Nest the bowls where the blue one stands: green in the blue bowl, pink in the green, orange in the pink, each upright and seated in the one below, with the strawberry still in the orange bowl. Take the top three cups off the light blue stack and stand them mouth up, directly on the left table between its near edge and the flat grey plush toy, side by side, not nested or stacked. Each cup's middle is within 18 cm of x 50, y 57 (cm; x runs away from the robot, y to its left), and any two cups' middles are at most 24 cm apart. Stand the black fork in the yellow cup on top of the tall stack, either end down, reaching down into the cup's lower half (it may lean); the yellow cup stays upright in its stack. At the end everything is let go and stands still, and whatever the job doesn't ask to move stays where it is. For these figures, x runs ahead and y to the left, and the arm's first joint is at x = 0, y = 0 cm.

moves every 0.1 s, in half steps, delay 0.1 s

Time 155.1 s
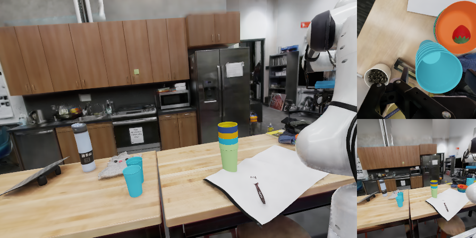C514 R685577469499600498433501574089e617487374

R497518510
R497510510
R497508510
R497508510
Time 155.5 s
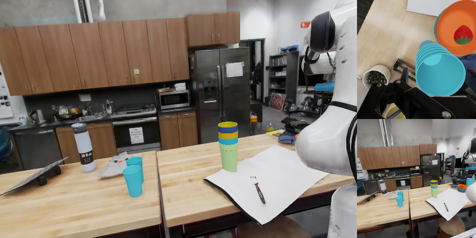C514 R685579469499600498433501574089e617487375

R497508510
R495506507
R495504503
R498500500502500500460
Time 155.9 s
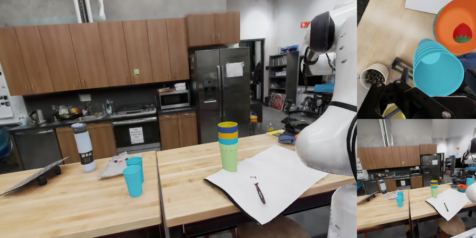C514 R685580470500600499433501574089e617487375

R498498498502502500460
R501496496500502500460
R501496496500502500460
R501496496500500500460
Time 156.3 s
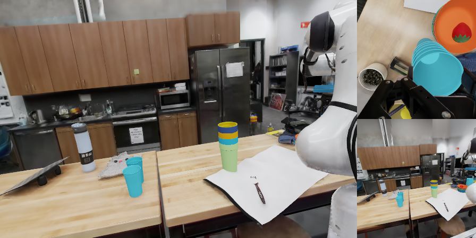C514 R685580471500600500433500574074e617487375

R501496496500500500460
R501496496500500500460
R501496496
hold
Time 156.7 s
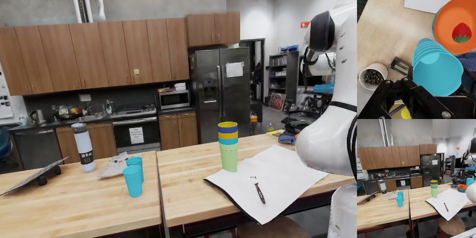C514 R685580471500600500433500574074e617487375

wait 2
R500488500
R500474500
R500440500
R500410500
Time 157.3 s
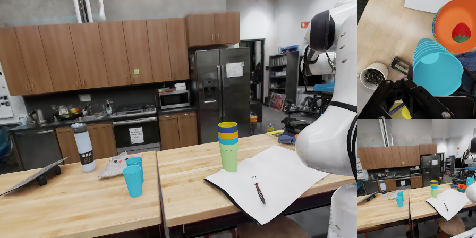C514 R685578470501600501433500574074e616486374

R500386500
R500372500
R502384502
R504402503
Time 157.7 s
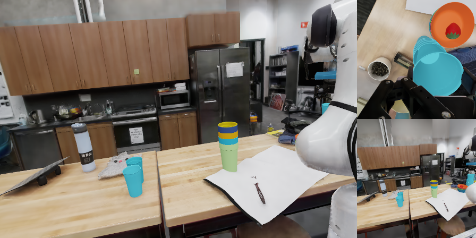C514 R684563470501600502433499574074e615484371

R505430505
R505452505
R505474507
R505488507
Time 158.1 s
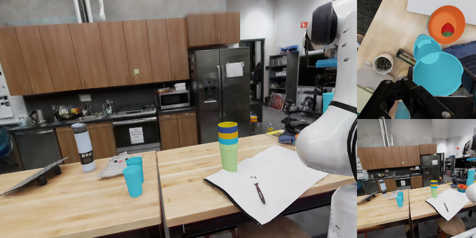C514 R684551470501600502433499574074e614483370

R505496507
R507500505
R507500507
R509500509
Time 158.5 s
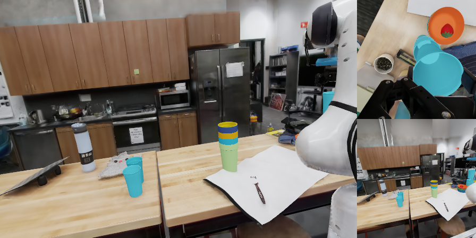C514 R684550469500600501433499574074e614483370

R509500509
R507500507
R503498505
hold
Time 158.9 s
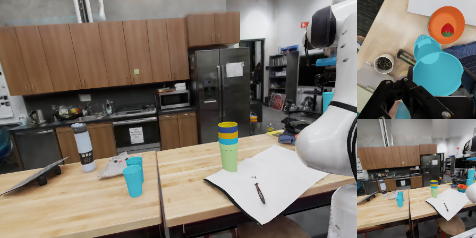C514 R684551470500600500433500574074e615485372

hold
hold
hold
R499500496
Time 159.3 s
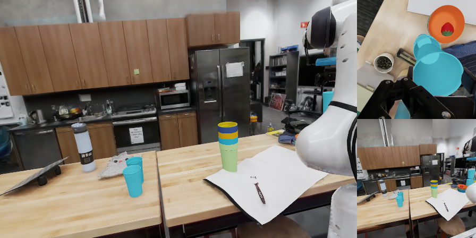C514 R685550471500600500433500574074e615485372

R499500496
R499500496
R499500496
R499500496
R483494489
R468488483500498500490
R432478468500494500490
R398470451500490500490
R364468432500484500490
R340470418500480498490
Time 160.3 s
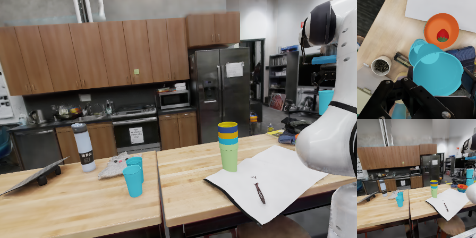C514 R677548469499600500430500572074e611482368

R327480410500478498490
R324492407502476498490
R325506410503474496490
R329516412505472497490
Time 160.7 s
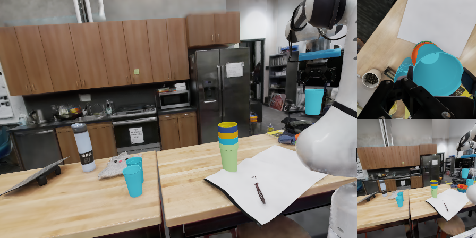C514 R652543459498600497423500563074e601474353

R334524419507470495490
R335528423507468495490
R337532428509466495490
R336534432509466495490
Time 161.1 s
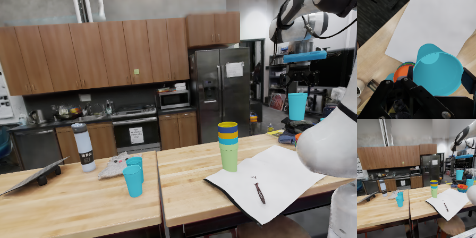C514 R626545449498600496414500550074e592471337

R338536434508464497490
R336538435508464499490
R335540437510464501490
R337542438510464503490
